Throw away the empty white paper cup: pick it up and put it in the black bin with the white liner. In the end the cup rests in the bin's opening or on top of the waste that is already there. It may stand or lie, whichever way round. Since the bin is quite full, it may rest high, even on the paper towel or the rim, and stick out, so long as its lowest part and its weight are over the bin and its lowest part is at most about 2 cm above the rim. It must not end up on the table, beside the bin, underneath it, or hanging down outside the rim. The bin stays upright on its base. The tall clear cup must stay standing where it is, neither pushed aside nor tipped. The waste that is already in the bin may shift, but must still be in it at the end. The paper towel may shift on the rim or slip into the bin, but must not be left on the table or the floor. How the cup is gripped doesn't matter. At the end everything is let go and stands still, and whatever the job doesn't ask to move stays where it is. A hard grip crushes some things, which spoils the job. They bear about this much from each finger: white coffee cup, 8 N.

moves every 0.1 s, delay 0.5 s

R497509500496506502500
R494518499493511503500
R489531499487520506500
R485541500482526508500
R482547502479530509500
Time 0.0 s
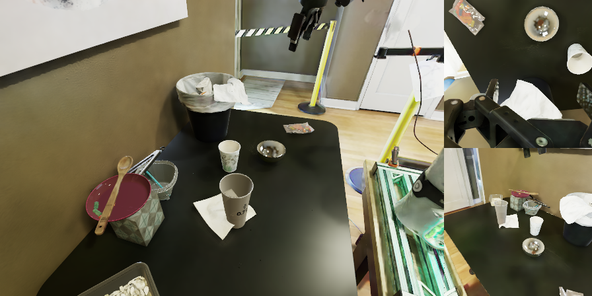C537 R558546436494596527436517425088e651474337

R479549506479533510500
R478549508479534510500
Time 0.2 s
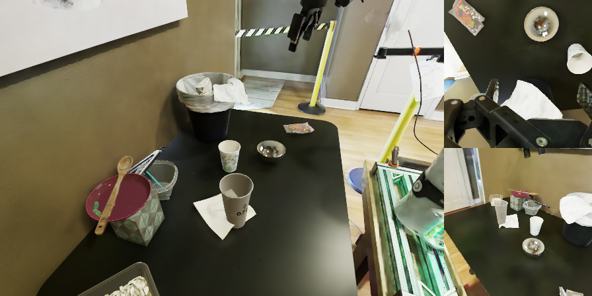C537 R558547435494596526433515427088e650473337

R477548509479535510500
R476547509478535510500
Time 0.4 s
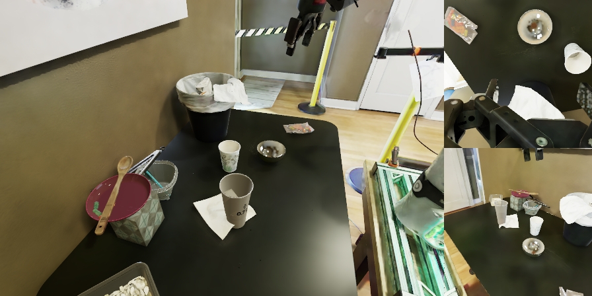C537 R556553434493598518425507434088e647473339

R476546509478535510500
R476546510478535510500
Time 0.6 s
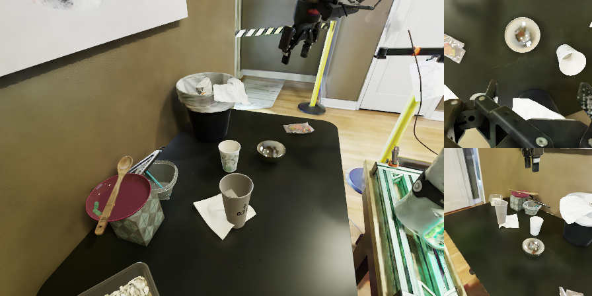C537 R554561433491599508416497447088e643472343

R477546510479535510500
R477546510479535509500
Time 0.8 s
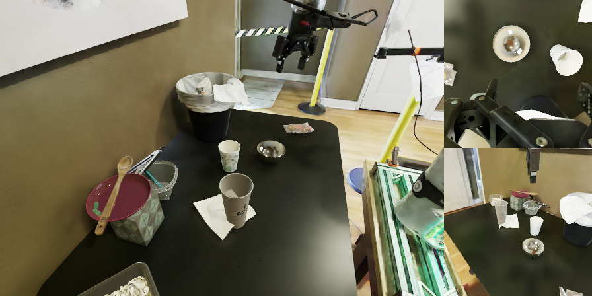C537 R552569433487599499408487463088e639472347

R478547509479535509500
R479546509478535509500
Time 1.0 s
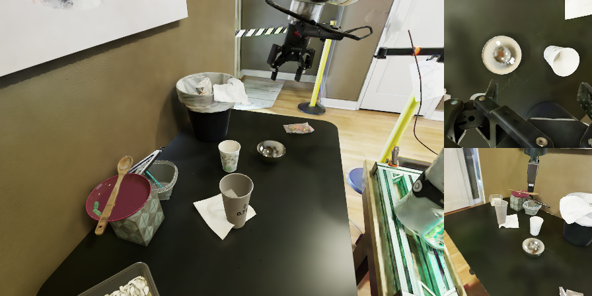C537 R549576432481598490404479481088e634472351

R480545509478536509500
R481544509478536509500
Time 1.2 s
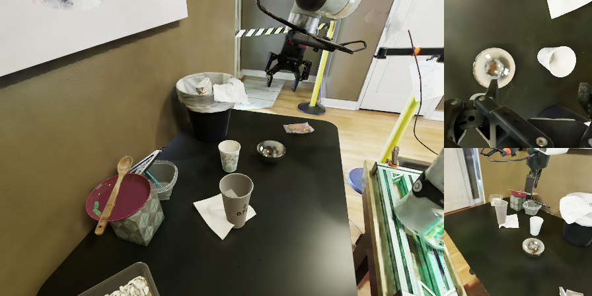C537 R546583432473595483404473500088e629473356

R482542509479535508500
R483540508479535508500
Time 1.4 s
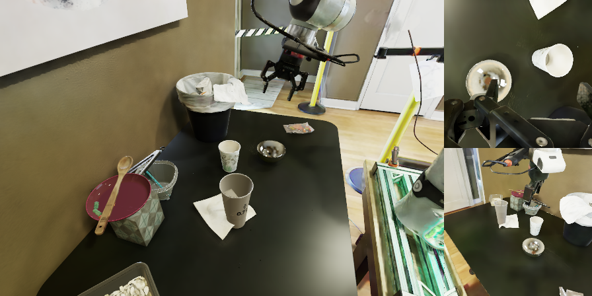C537 R542590432465591478407469520088e625474360

R483538507478535508500
R482541506478535509500
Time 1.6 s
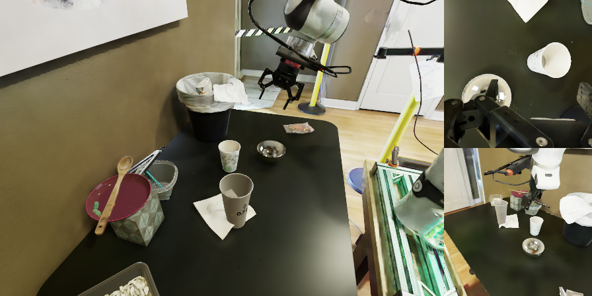C537 R539597432457586474413468539088e620476364

R480544505478534509500
R476552504478533509500
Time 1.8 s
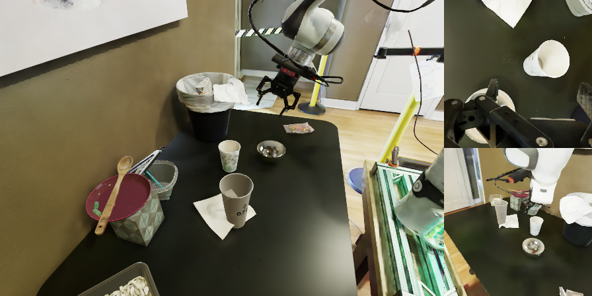C537 R537604433448581473423470557088e616478368

R472559503479532509500
R473553504482528509500
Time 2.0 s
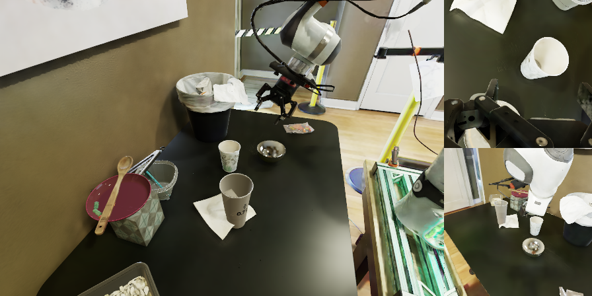C537 R534610433440576474436474572088e612480371

R474544506485524508500
R480526509490515507500
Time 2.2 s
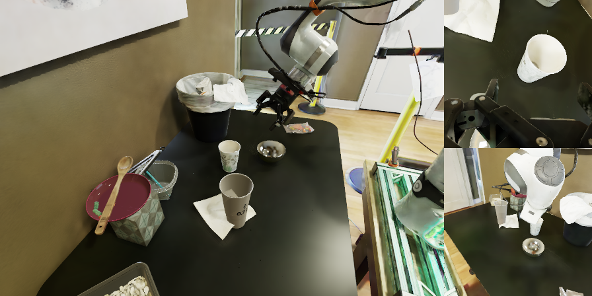C537 R531616434432570477451480585088e608483375

R486510511495509506500
R490499512498504505500
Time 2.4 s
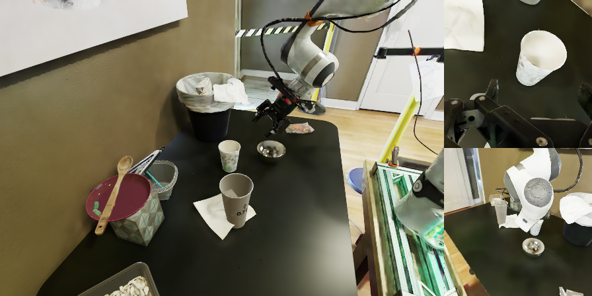C537 R529624433426565482467489594088e603487379

R492493511499503504500
R493492509500502504500
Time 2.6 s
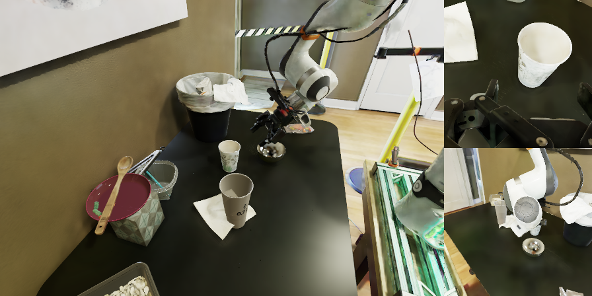C537 R526633431423562486480497598088e599491383

R494493507499502504500
R495495505499502503500
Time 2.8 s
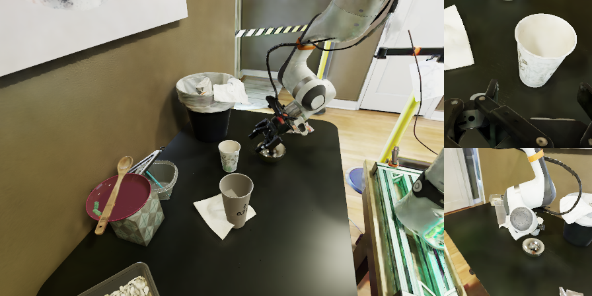C537 R524637431421561488485500599088e596494385

R498498503
hold
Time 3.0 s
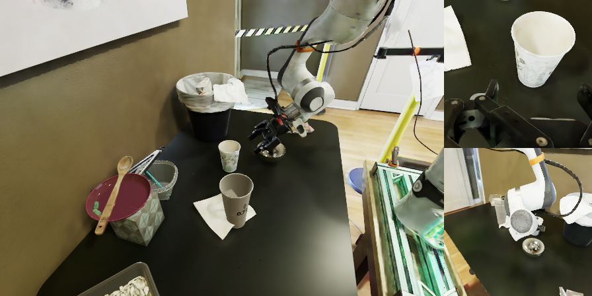C537 R524637432421560489486500599088e596495386

hold
hold
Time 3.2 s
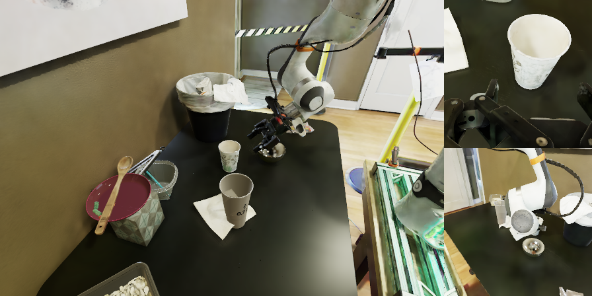C537 R523636433420559489487500599088e596495386

hold
hold
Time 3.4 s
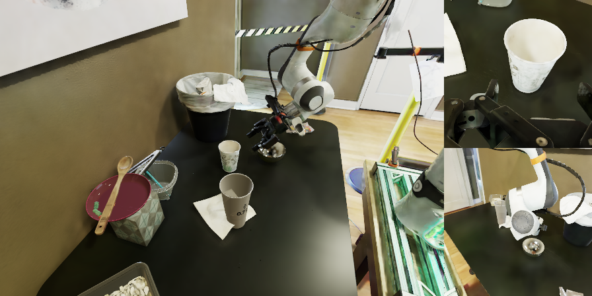C537 R522635434419558490488500599088e597495387

hold
hold
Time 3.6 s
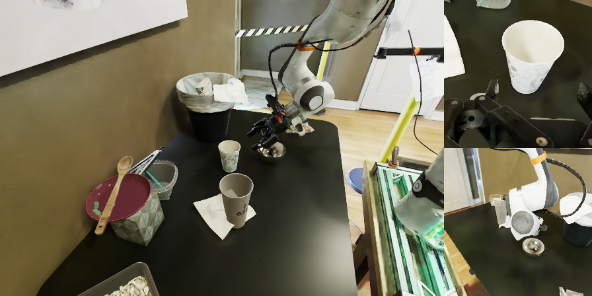C537 R522635434419557490488500599088e597495387

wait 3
R494504500
R489509499
R482515498
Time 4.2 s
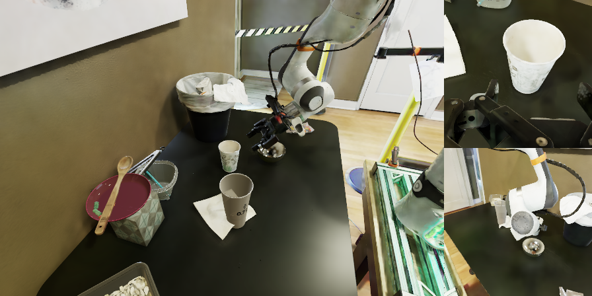C537 R522635434419557490488501599088e597495387

R478521497
R475524497
R474525497
R474524498502499498500
R475524499502499497500
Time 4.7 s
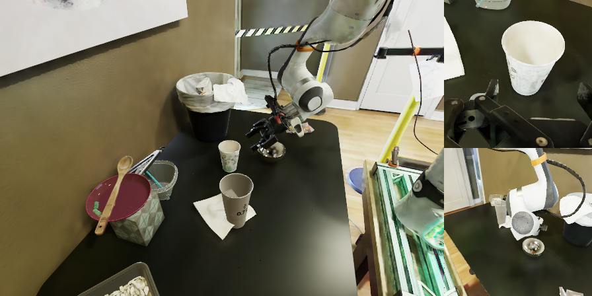C537 R520636434418557490489501599088e596496388

R478522500502499497500
R480520500502500497500
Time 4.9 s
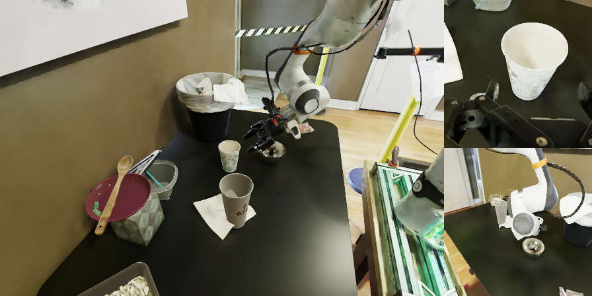C537 R517639433418556490489502599088e594499389

R485517501503500497500
R489514501503500496500
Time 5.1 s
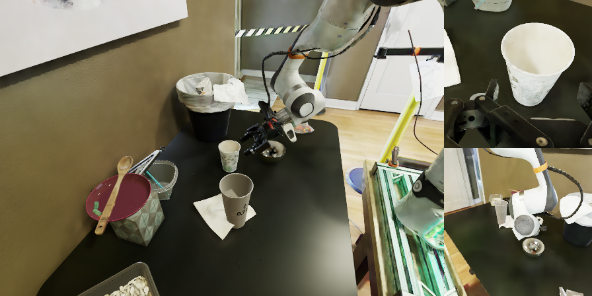C537 R513641433417555489488502599088e591501390

R494510501503500496494
R497507502502500496494
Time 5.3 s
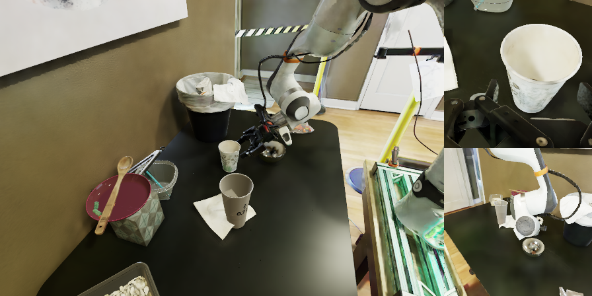C537 R509644432417555488488502599088e589504390

R500504502502500497500
R501504501502500497500
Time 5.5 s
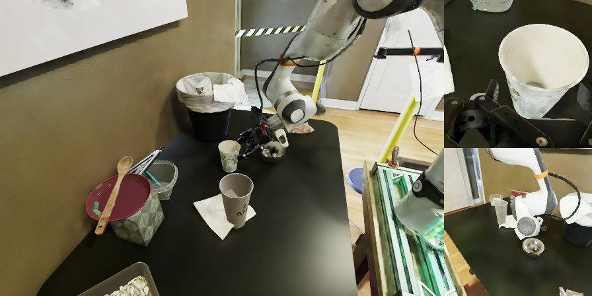C537 R506646432417555489488502599088e587506391

R501504501502500497500
R501504501502500497500
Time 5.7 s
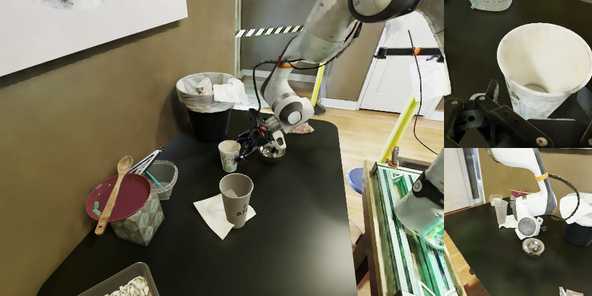C537 R505647432417555489488502599086e586507391

R501503500502500497500
R500502499
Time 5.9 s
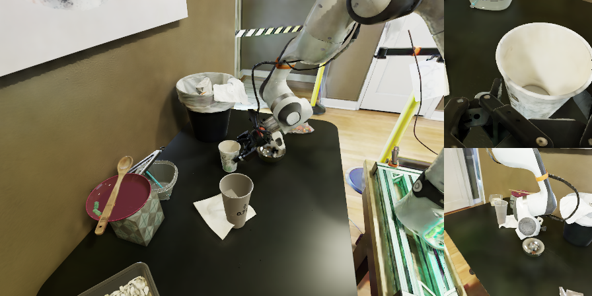C537 R504648432417555489487502599081e586508391

hold
hold
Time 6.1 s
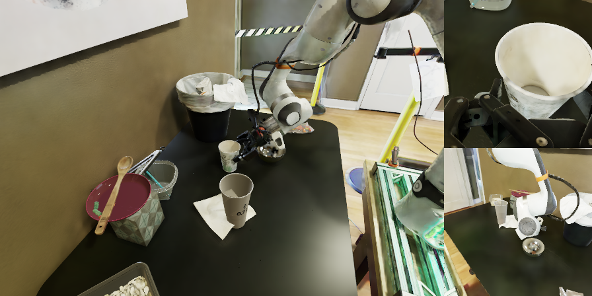C537 R505648432417555489488501599081e586508391

R497495500
R493491501
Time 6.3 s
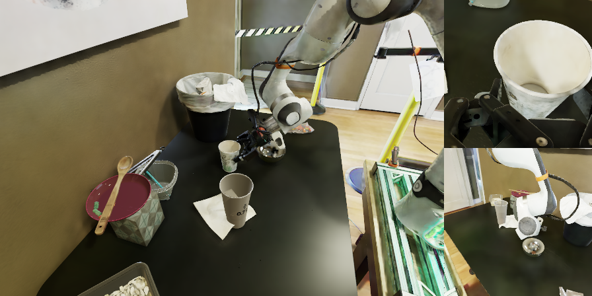C537 R505648432418557489488501599081e586508391

R490484500
R487478499
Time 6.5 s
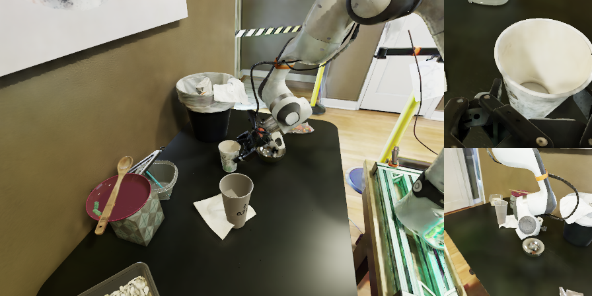C537 R505649432419558490487500599081e585508390

R490468497
R493460497
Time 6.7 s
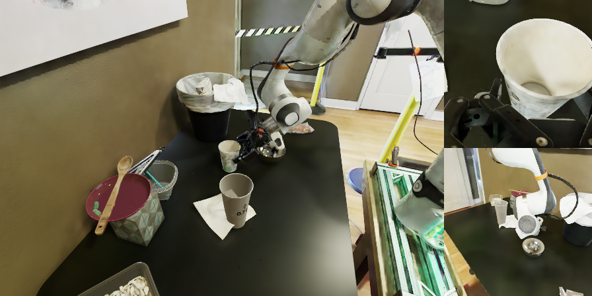C537 R504649432419558490487500599081e585508390

R498457497
R503457495
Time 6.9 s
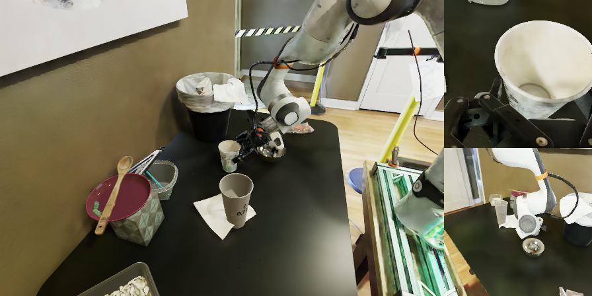C537 R503648432419558490487499599081e585508390

R507468492497499499500
R510479490497499499500
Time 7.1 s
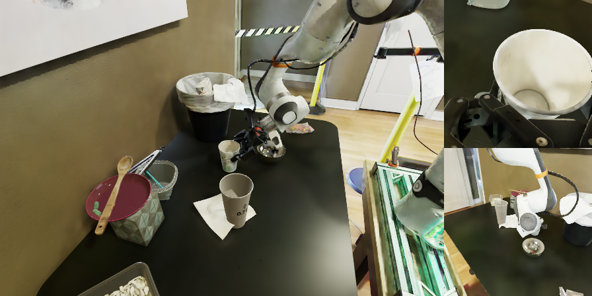C537 R501646432419558490487498599081e585507389

R511489489496499498500
R511494488496498498500
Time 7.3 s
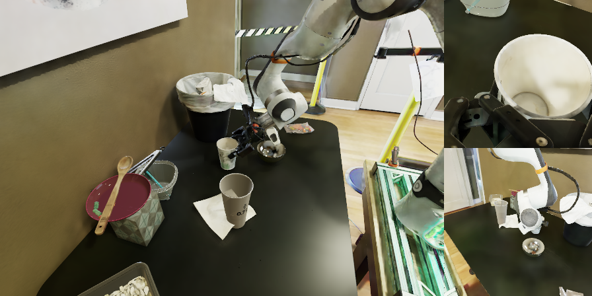C537 R498640434418557492488497599081e586504387

R509496489496498498500
R508495490497498498500
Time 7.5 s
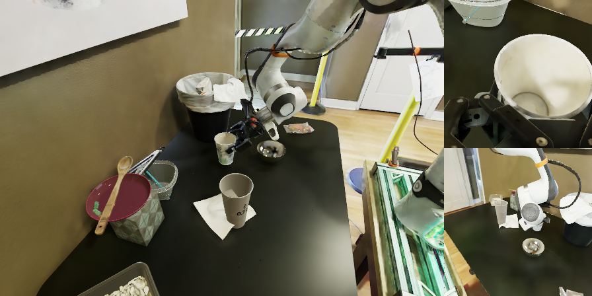C537 R498635434418557492489497599081e587502386

R507494493
R505493495
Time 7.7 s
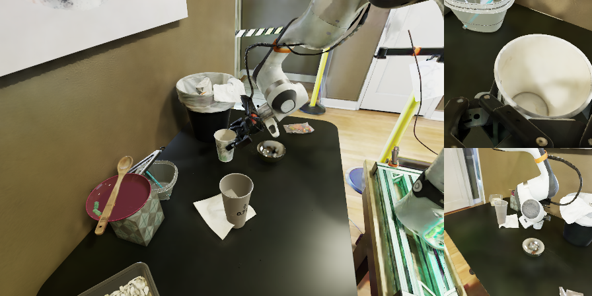C537 R498634434418556493489497599081e588500385

R503495497
R501497499
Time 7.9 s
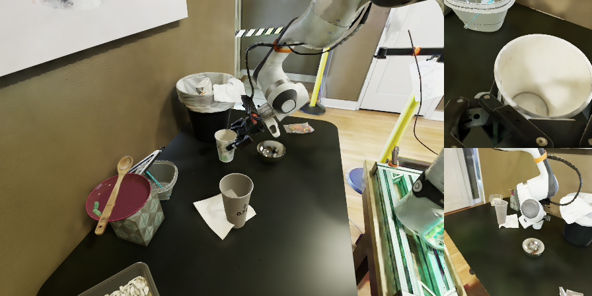C537 R499634433418557492488498599081e588500385

R500500501
R500502501
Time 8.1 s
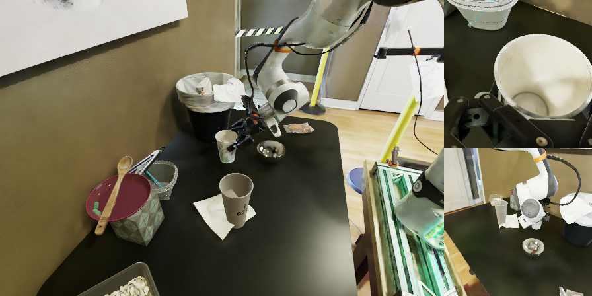C537 R500634432419558490488499599081e589499384

R500503502
R499502502
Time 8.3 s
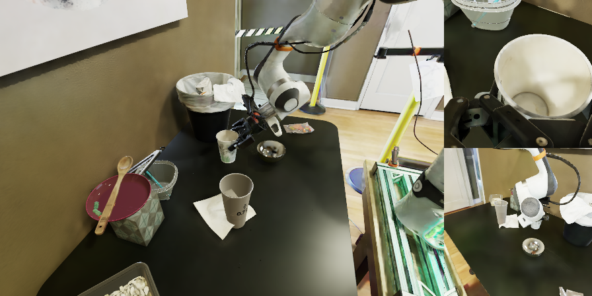C537 R500632431419558490487500599081e590498384

R499502502
R499502502
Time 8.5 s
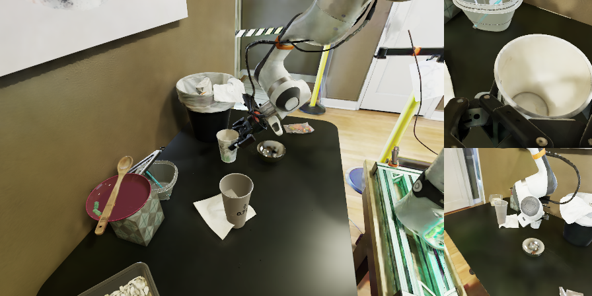C537 R500632431419558490487500599081e590498384

R499502501
R498502501
R498502501
R498502501
R498502501
R498502501
R498501502
R498501502
R498500502
hold
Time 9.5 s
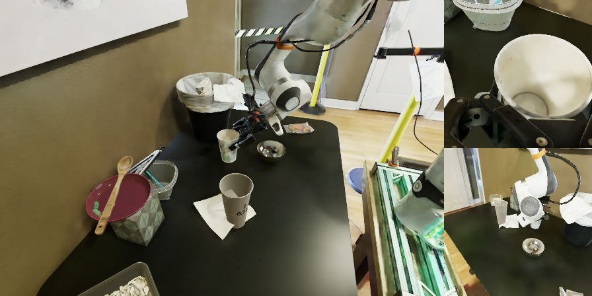C537 R501632431419558490488500599081e590498384

hold
hold
